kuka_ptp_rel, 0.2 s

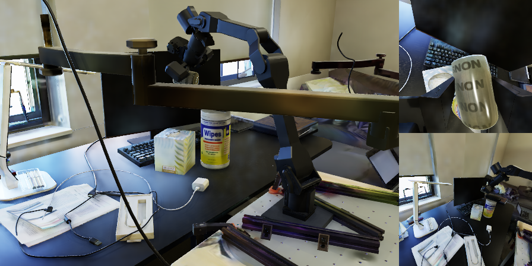R joints -12 112 122 -57 8 -23, 497 -128 337, 63 -27 -73, 1 -94 35, 42. Camera -321 795 527, 60 -74 -30, -78 -63 0

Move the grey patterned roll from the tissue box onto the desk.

PTP_REL {A1 -7.02, A2 0.83, A3 1.21, A4 -1.36, A5 -2.31, A6 -5.54}
GRIP(35.2)
